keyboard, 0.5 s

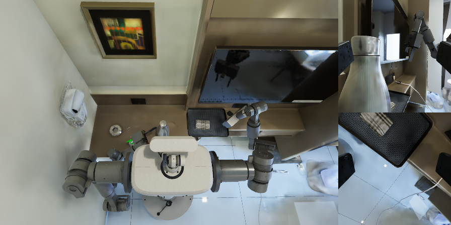R 455 1191 551, -2 96 27, 77 -16 62, 94. L -51 1169 429, 84 -39 38, 41 -2 -91, 94. Camera 1461, 2 89 45, 100 -2 0

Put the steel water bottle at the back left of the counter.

L> a19 f95 w4 k7 q21 j11
